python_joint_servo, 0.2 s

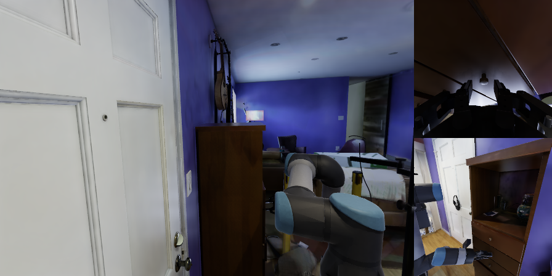R joints -271 -6 70 -192 -28 -110, 747 340 -175, 30 88 -37, 56 15 81, 36. Camera -618 133 478, 90 43 -12, 43 -90 -3
arm.servo_j([-4.730, -0.100, 1.229, -3.359, -0.495, -1.918])
arm.gripper.move(0.036)

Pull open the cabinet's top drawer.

arm.servo_j([-4.777, -0.199, 1.325, -3.285, -0.467, -1.998])
